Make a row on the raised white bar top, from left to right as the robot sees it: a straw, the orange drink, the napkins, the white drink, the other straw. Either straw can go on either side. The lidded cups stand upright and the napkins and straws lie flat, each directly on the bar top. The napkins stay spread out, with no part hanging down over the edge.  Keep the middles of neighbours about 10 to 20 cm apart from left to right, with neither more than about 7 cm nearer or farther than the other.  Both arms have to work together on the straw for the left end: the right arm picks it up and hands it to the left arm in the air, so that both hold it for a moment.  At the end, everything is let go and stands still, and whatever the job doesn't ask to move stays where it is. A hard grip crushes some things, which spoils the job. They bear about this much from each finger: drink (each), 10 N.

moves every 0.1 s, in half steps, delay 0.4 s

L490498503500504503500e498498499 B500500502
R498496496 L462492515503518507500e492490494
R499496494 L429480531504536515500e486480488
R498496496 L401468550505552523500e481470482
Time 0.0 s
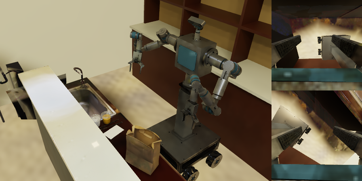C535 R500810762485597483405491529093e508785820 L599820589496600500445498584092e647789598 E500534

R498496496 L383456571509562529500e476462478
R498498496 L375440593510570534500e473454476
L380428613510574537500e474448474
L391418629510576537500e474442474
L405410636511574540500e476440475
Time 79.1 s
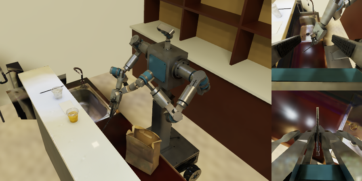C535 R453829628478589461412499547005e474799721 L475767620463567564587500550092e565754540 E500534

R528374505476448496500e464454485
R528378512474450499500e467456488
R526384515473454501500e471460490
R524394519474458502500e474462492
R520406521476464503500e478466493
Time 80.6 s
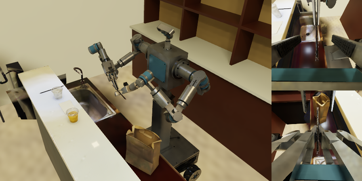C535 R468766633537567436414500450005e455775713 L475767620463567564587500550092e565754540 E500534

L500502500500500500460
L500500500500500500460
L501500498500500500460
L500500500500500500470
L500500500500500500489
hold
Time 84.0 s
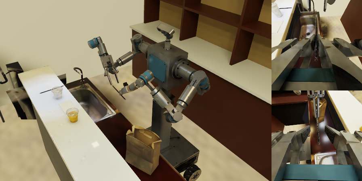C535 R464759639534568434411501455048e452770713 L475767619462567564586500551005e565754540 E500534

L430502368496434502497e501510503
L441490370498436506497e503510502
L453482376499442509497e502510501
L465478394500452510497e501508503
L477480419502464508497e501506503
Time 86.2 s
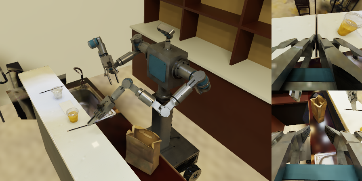C535 R464759639534568434411501455048e452770713 L424782551434570473458495591004e549760560 E500534

hold
hold
hold
hold
L500510500500500500509
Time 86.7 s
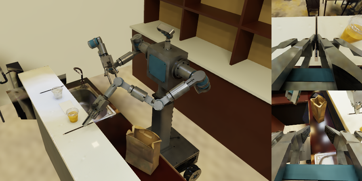C535 R464759639534568434411501455048e452770713 L417785553439567459444500583004e540758574 E500534

L500522500
L499526502
L499526502e510506482
L499520502e509500480
L501514498
L501508498502502501514
L501508503
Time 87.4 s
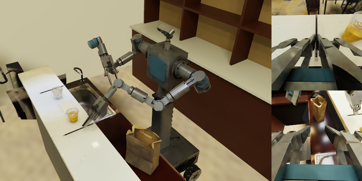C535 R464759639534568434411501455048e452770713 L417788553438567459444500583005e541760574 E500534

L502504501500500500513
L500498500500500500506
L502488501500500500505
L504478505
L507476507500500500510
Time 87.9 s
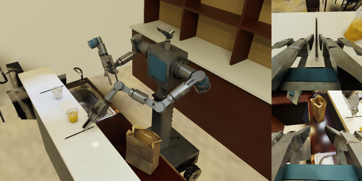C535 R464759639534568434411501455048e452770713 L417791552438567459444500583017e542760571 E500534

L510476507500500500509
L512478508500500500515
L513480509500500500512
L513480509500500500517
L512478508500500500512
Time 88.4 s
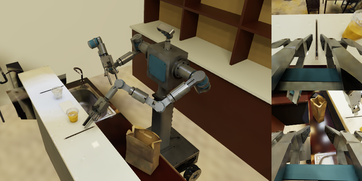C535 R464759639534568434411501455048e452770713 L418787553438567459444500583027e542759571 E500534

L507488505500500500507
hold
hold
hold
L505496503500502500500e502500497
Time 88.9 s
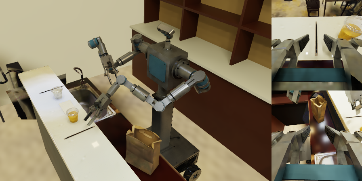C535 R464759639534568434411501455048e452770713 L421781556438566459444500583048e542758570 E500534

L517482511503508499500e509500484
L534464518506516499500e517502468
L550450522506522499500e527504458
L564444527503526499500e530504453
L572440530499528502500e534502450
L571444527496528502500e533502455
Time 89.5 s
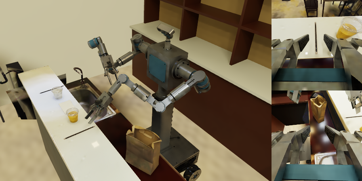C535 R464759639534568434411501455048e452770713 L423779557437567461447499585049e543758569 E500534

L561460520494524501500e528502466
L538478512497514501500e516500480
L514494505e505500493
hold
hold
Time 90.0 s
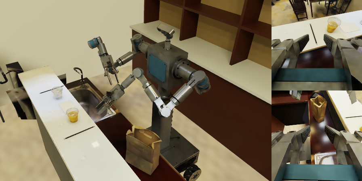C535 R464759639534568434411501455048e452770713 L440764565429567478470499595049e550759557 E500534

hold
hold
hold
hold
hold
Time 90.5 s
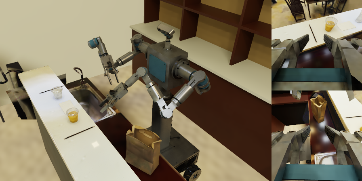C535 R464759639534568434411501455048e452770713 L445761566427566482475500597049e553759554 E500534

hold
hold
hold
hold
hold
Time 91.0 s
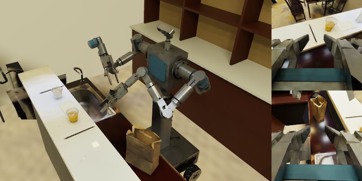C535 R464759639534568434411501455048e452770713 L445761566427566482475500597049e553759554 E500534

hold
hold
hold
hold
hold
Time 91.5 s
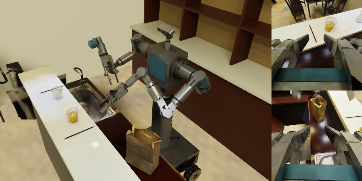C535 R464759639534568434411501455048e452770713 L445761566427566482476500597049e553759554 E500534

done
